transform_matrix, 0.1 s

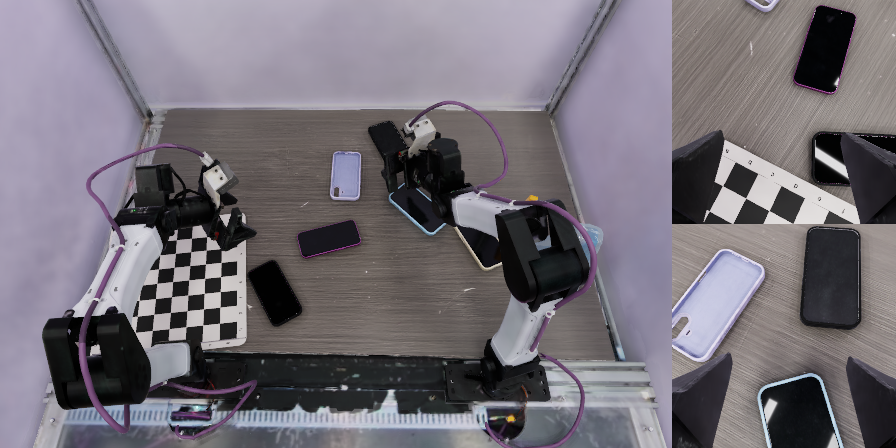R 471 -134 109, 82 41 -39, 44 -90 -1, 89. L 300 212 168, 47 -74 -47, -84 -55 2, 89. Camera -175 -8 956, 50 3 -87, 1 -100 -2
right matrix: 0.356 0.443 0.823 0.471 0.166 -0.896 0.411 -0.134 0.920 -0.010 -0.393 0.109; gripper: 0.089
left matrix: 0.274 -0.837 0.473 0.300 -0.387 -0.547 -0.743 0.212 0.880 0.020 -0.474 0.168; gripper: 0.089

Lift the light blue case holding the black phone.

right matrix: 0.351 0.593 0.725 0.444 0.250 -0.806 0.537 -0.155 0.903 -0.007 -0.431 0.081; gripper: 0.090
left matrix: 0.302 -0.818 0.489 0.298 -0.413 -0.575 -0.706 0.222 0.859 0.011 -0.512 0.165; gripper: 0.090
